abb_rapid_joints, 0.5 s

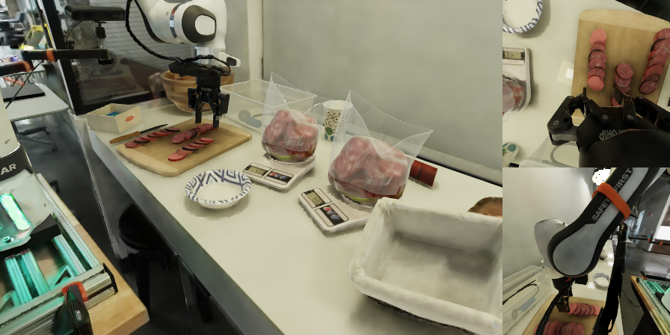R joints 15 28 -3 -117 1 136 -3, 530 117 77, -19 -3 -98, -24 97 1, 66. Camera 1 -667 416, 59 66 -47, 73 -68 -3
MoveAbsJ [14.6,28.0,-2.5,-117.5,1.4,135.6,-2.9], vmax, fine, tool0;
g_MoveTo 66.5;

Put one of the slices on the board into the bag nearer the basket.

MoveAbsJ [15.2,27.9,-3.4,-117.6,1.5,135.2,-2.6], vmax, fine, tool0;
g_MoveTo 66.2;
